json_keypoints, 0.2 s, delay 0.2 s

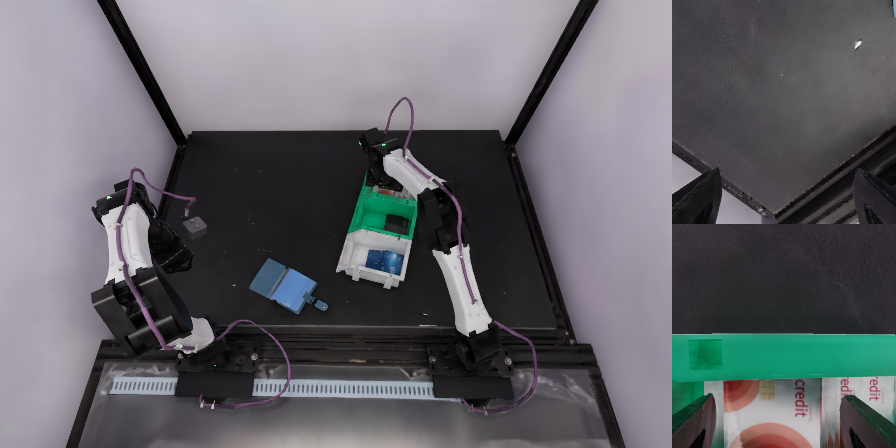R 520 -133 41, 36 -20 -91, -28 -96 10, 61. L 205 403 153, 5 -5 -100, -71 -70 0, 66. Camera -182 -3 965, 51 3 -86, 2 -100 -2
{"right": {"points": [476.5, -109.1, 150.4, 531.1, -94.5, 37.2, 508.8, -171.4, 45.1]}, "left": {"points": [198.8, 409.8, 272.3, 174.8, 372.9, 152.7, 236.0, 433.7, 152.7]}}

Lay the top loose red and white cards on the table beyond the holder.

{"right": {"points": [477.2, -105.9, 135.8, 530.6, -91.4, 22.0, 508.4, -168.4, 30.3]}, "left": {"points": [198.8, 409.7, 272.4, 174.8, 373.0, 152.7, 236.0, 433.7, 152.9]}}
